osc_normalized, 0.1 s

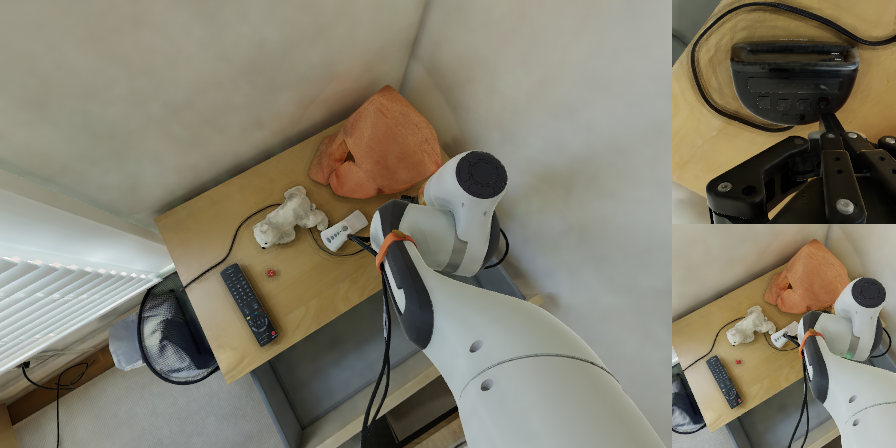R 592 -361 64, 13 -12 -98, 68 73 0, 0. Camera 490 -70 750, 24 -13 -96, -47 -88 0

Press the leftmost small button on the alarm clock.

[0.001, 0.000, 0.003, 0.000, 0.000, 0.000, 0.99]
